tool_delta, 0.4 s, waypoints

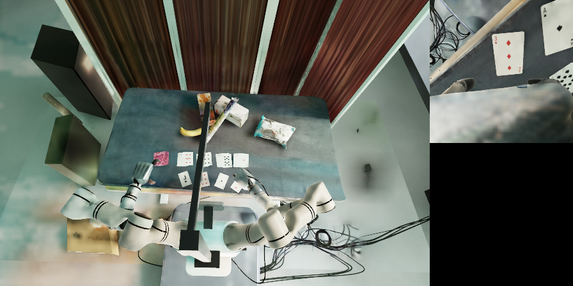R 141 1263 434, 3 99 14, -75 -7 66, 79, tips -25 77 142, -31 143 144, -31 81 87, -46 85 74, -65 86 72. L -327 1168 451, 45 85 28, 21 -41 89, 100, tips 8 67 148, 18 157 145, 23 83 92, 38 90 76, 56 92 67. Camera 1329, -1 88 47, 100 2 0

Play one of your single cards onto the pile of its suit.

R523519517508497490498
